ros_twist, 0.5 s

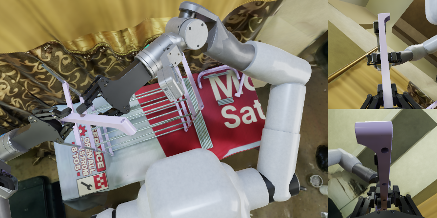R 243 156 822, -48 88 2, 61 32 73, 30. L 263 205 783, 11 -94 33, -61 -33 -73, 13. Camera 121 44 1231, 23 -6 -97, -25 -97 0

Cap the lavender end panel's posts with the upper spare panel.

right_twist: {linear: {x: -0.012, y: 0.019, z: 0.004}, angular: {x: 0.00, y: 0.01, z: 0.00}}
right_gripper: {position: 0.031}
left_twist: {linear: {x: 0.000, y: 0.000, z: 0.000}, angular: {x: 0.00, y: 0.00, z: 0.00}}
left_gripper: {position: 0.000}
